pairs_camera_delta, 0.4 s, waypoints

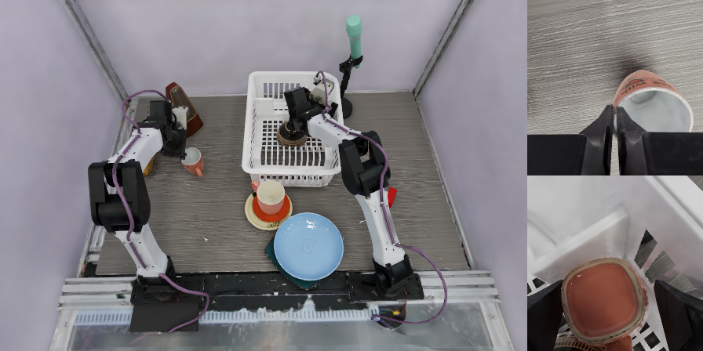R 194 -222 1137, 52 -44 73, 82 51 -28, 83. L -268 -68 1057, 9 3 100, 99 9 -10, 5. Camera 958, -2 -50 -87

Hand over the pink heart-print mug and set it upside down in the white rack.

R: position x=+2 y=-4 z=-21 rotation rx=-2.3 ry=+0.7 rz=-0.8 grip=-1 | L: position x=+0 y=-2 z=-23 rotation rx=-1.7 ry=+0.3 rz=+0.6 grip=-5
